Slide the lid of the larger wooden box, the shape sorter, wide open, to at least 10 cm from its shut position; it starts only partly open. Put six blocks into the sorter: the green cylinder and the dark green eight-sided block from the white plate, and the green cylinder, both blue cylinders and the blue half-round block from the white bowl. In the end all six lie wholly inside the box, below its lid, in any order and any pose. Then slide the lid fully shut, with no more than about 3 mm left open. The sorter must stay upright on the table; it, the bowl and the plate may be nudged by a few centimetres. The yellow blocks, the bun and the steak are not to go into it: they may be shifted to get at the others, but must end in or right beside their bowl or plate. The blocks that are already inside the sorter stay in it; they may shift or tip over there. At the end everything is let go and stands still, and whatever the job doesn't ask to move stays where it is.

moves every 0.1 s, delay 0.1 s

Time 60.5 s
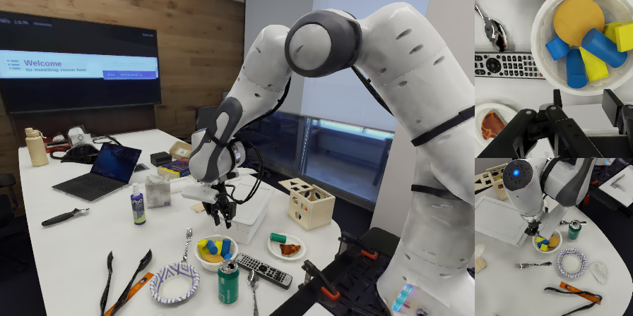C520 R494634431520598495419519556047e544488375

R502499503
R503498502
R502498500
R502498499
R501498499
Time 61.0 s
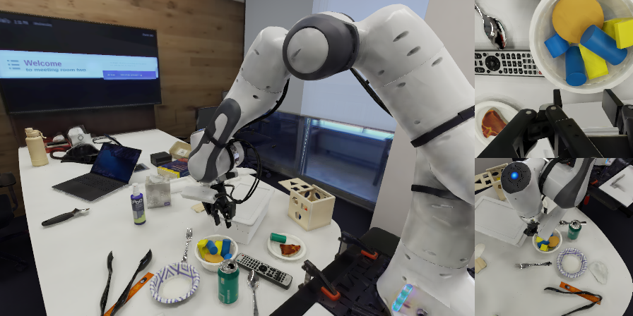C520 R494634432521598496420520556047e543490375

R501498499
R501498499
R502498499
R502513500
R503526500499500501500
R503535501
R500532501
R497532502
R495528502499500504500
R494526502499501504500
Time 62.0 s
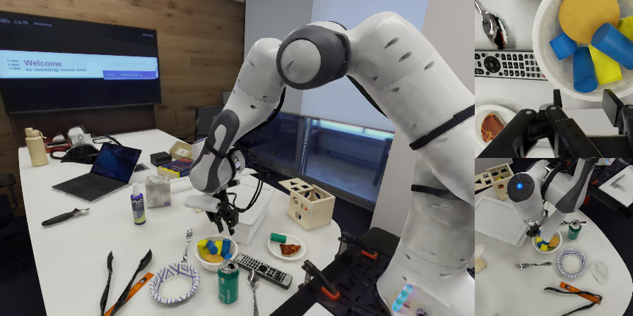C520 R498642431524597496420522556047e541493375

R494524502499501504500
R493522502499501504500
R492520501499501505500
R492519501499501505500
R493518501498501505500
